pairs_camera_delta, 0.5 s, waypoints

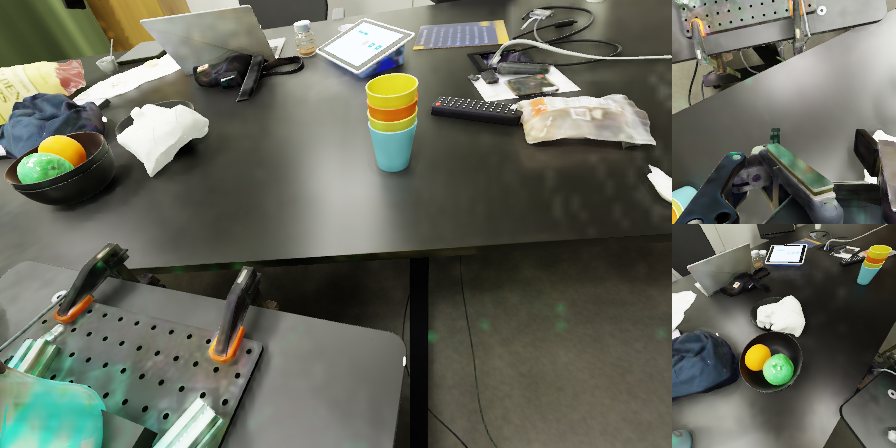R -284 -261 381, 9 88 47, -87 -16 47, 62. Camera 361, -14 -70 -71

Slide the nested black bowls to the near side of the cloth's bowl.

position x=-135 y=+67 z=+153 rotation rx=+13.3 ry=-18.9 rz=-10.8 grip=-33
